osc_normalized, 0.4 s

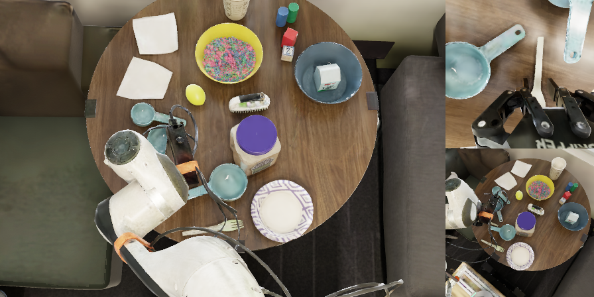R 416 272 28, 2 -10 -99, -95 -31 1, 37. Camera 147 117 1219, 30 1 -95, 4 -100 0

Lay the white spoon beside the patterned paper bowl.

[0.000, -0.005, -0.052, 0.000, 0.000, 0.000, 0.16]
